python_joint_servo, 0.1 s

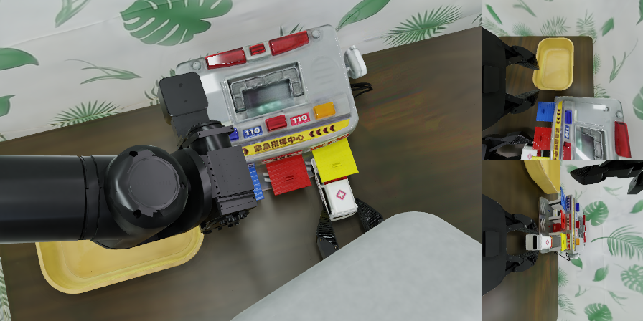R joints 18 -38 66 -97 -8 -31 -66, 230 -128 48, 97 -2 -26, -2 -100 0, 44. L joints -101 31 -122 -131 169 -12 78, 277 100 152, 3 23 -97, 0 -97 -23, 55. Camera 165 51 1013, 18 -6 -98, -29 -96 0
right.servo_j([0.318, -0.658, 1.144, -1.699, -0.135, -0.547, -1.158])
right.gripper.move(0.044)
left.servo_j([-1.770, 0.541, -2.134, -2.279, 2.945, -0.213, 1.358])
left.gripper.move(0.055)

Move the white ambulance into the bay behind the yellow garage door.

right.servo_j([0.264, -0.646, 1.118, -1.710, -0.197, -0.505, -1.119])
right.gripper.move(0.030)
left.servo_j([-1.772, 0.541, -2.136, -2.279, 2.945, -0.213, 1.357])
left.gripper.move(0.056)
